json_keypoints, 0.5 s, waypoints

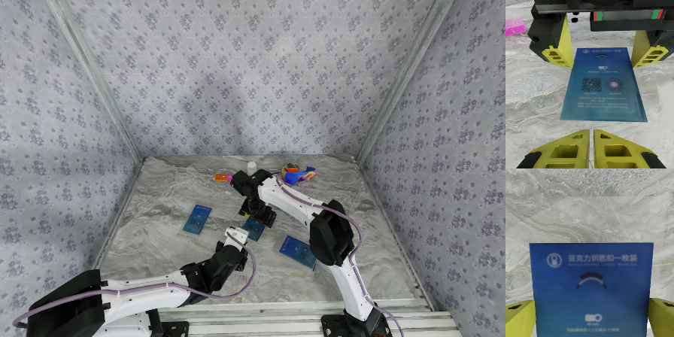R 336 -18 77, 7 -6 -100, -48 -88 2, 75. L 242 42 107, 80 -39 -46, -45 -89 -2, 0. Camera -76 25 811, 68 -3 -73, -3 -100 1
{"right": {"points": [327.6, -11.6, 196.4, 358.6, 23.1, 76.1, 313.3, -59.9, 77.7]}, "left": {"points": [145.8, 89.0, 162.4, 237.1, 33.4, 107.1, 246.1, 51.2, 107.6]}}

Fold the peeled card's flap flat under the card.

{"right": {"points": [327.9, -11.0, 194.1, 355.9, 19.5, 73.8, 316.0, -54.6, 75.2]}, "left": {"points": [149.0, 85.1, 119.1, 238.1, 24.5, 65.4, 247.8, 42.0, 65.5]}}
